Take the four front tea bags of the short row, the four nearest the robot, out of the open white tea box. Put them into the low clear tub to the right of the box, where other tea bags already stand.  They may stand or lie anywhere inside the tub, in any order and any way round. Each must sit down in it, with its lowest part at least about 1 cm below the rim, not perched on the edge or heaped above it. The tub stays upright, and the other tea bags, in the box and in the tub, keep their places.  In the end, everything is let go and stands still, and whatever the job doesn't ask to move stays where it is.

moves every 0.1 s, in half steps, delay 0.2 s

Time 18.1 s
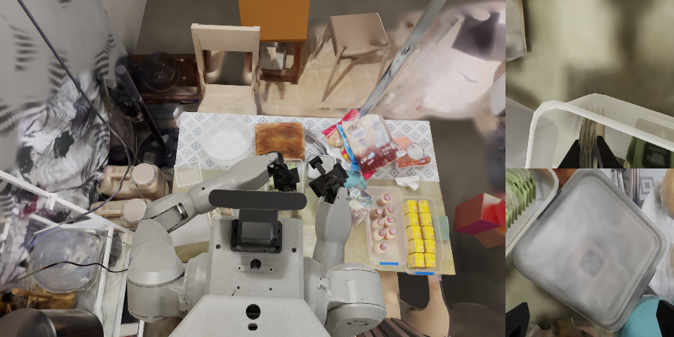C567 R565809367502583555581467548089e545802238 L538831361541590485409538484011e421785316

hold
L502502499500500500511
L503502500500500500511
L498498501500500500508
L497492502
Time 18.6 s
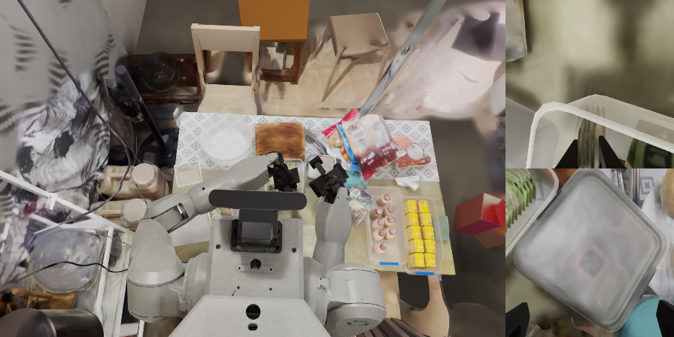C567 R565809367502583555581467548089e545802238 L538831361541590485409539484020e422785316

L485472507
L477454510
L463430518
L451416528
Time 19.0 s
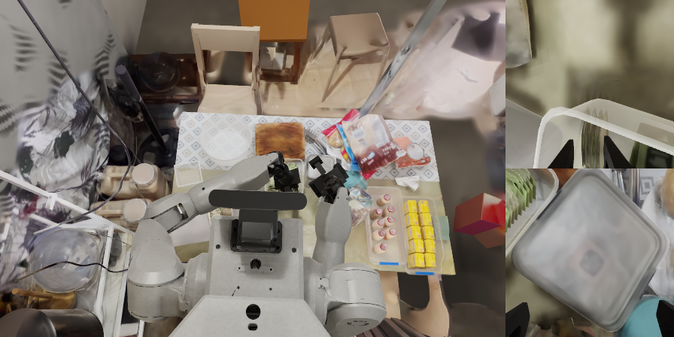C567 R565809367502583555581467548089e545802238 L538827360541589483409539485021e420784317

L458428524
L469448519
L483478508
L491494504
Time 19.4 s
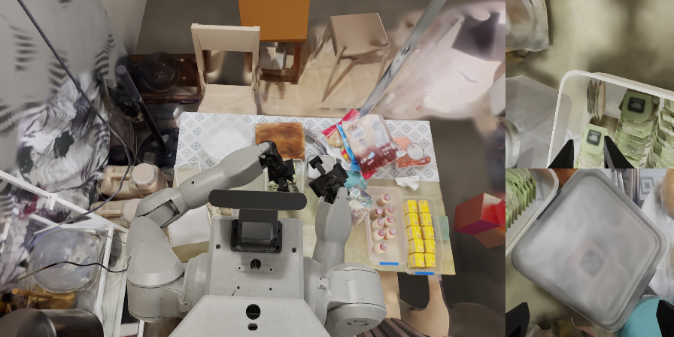C567 R565809367502583555581467548089e545802238 L531812364542590484409540485021e416781320

L494502502
L493502500
L493502500
L494502502
L496502501
hold
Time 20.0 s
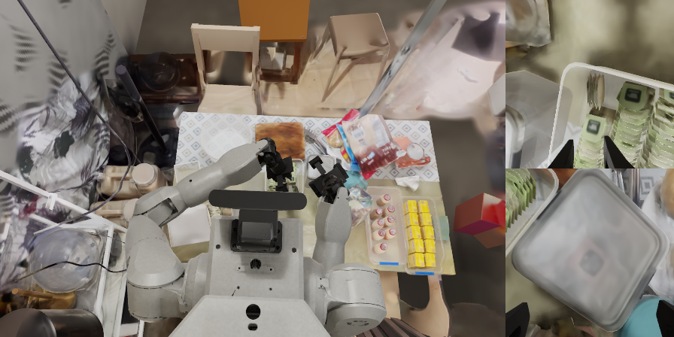C567 R565809367502583555581467548089e545802238 L530811365541590484409539485021e415780321

hold
hold
hold
hold
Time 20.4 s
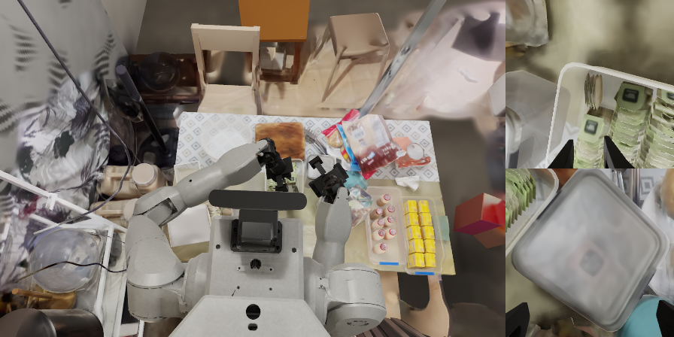C567 R565809367502583555581467548089e545802238 L530812365541590484409539485021e414780321

hold
hold
hold
hold
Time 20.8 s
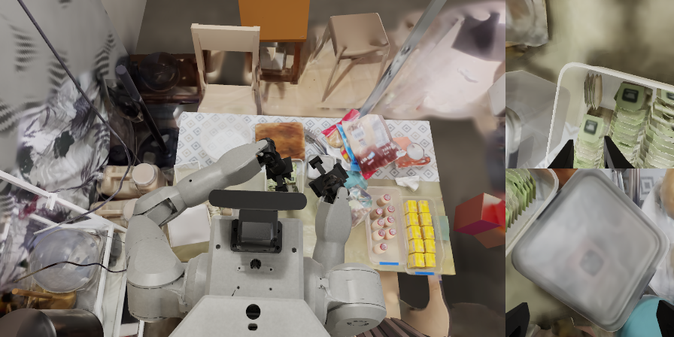C567 R565809367502583555581467548089e545802238 L530812364541590484409539485021e414780321

hold
hold
hold
hold
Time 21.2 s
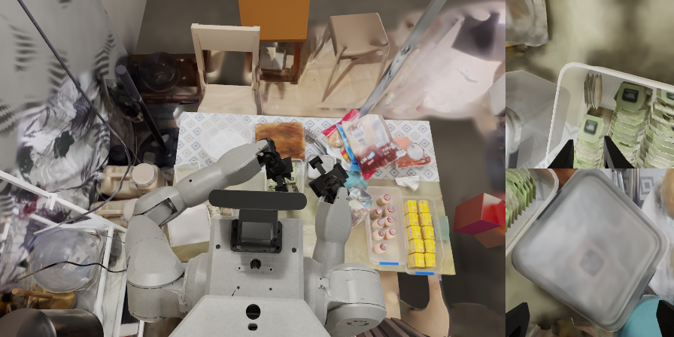C567 R565809367502583555581467548089e545802238 L530812364541590484409539485021e414780321

done
